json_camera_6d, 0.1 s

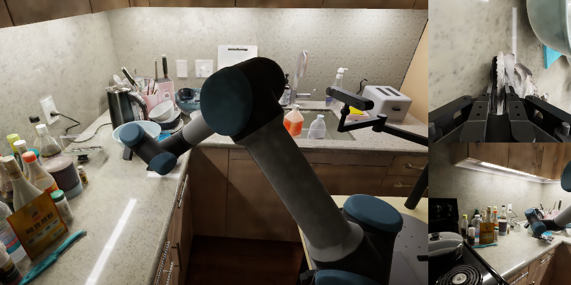R -235 75 1037, 8 36 93, 9 -93 35, 13. Camera 808, 0 -85 -52
{"arm": {"position": [-0.235, 0.075, 1.037], "rotation": [-0.992, -0.058, 0.108, 0.093, -0.931, 0.352], "gripper": 0.013}}

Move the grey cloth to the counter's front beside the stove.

{"arm": {"position": [-0.238, 0.037, 0.983], "rotation": [-0.992, -0.064, 0.105, 0.097, -0.932, 0.348], "gripper": 0.000}}
